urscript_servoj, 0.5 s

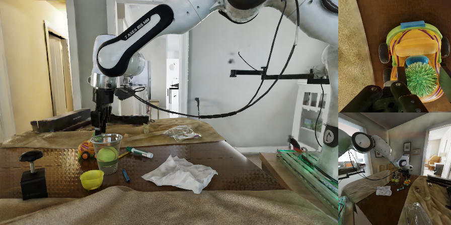R joints -5 48 -2 -79 1 136 -13, 770 -87 94, 15 -2 -99, -11 99 -3, 40. Camera 405 545 282, 16 -97 -17, -99 -16 0
servoj([-0.0835, 0.8448, -0.0398, -1.3752, 0.0202, 2.3671, -0.2237])
rq_move(138)

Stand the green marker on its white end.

servoj([-0.0821, 0.8085, -0.0419, -1.3934, 0.0194, 2.3464, -0.2220])
rq_move(110)
